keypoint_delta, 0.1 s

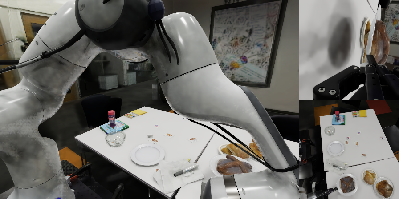R 281 444 397, 39 36 85, 16 -93 32, 1. Camera 534, -1 29 96, 100 3 0

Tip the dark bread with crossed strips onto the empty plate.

R497470503452486523447494520
